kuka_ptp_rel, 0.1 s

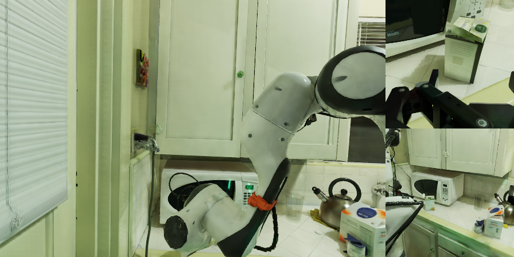R joints 27 15 8 -134 -80 110 -33, 518 102 114, 54 -73 -41, -80 -60 0, 89. Camera -86 509 516, 91 -42 -5, -41 -91 4

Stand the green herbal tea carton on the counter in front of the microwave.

; hold
